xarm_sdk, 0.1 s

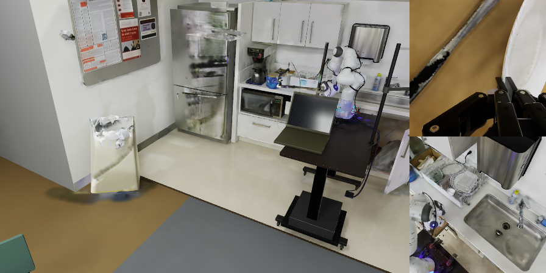R 357 339 -100, 23 56 -80, 40 69 60, 7. Camera -3036 -241 1180, 76 45 -46, 51 -86 0
arm.set_servo_cartesian([357.4, 338.6, -100.0, 142.9, -3.4, 152.8])
arm.set_gripper_position(67)

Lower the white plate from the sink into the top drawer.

arm.set_servo_cartesian([356.7, 340.3, -98.0, 142.5, -3.7, 153.0])
arm.set_gripper_position(0)
